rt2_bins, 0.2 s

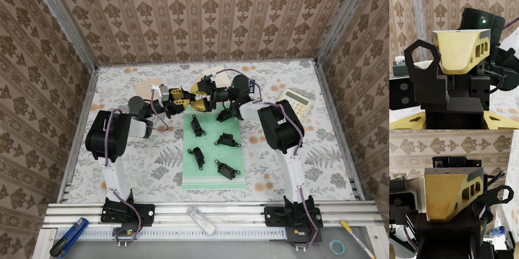R 405 60 182, -17 98 6, -5 6 -100, 78. L 398 90 193, 28 -95 14, -96 -29 0, 31. Camera -146 -2 943, 47 6 -88, 3 -100 -5

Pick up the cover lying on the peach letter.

0 128 128 128 128 128 128 45 128 128 128 128 128 128 255
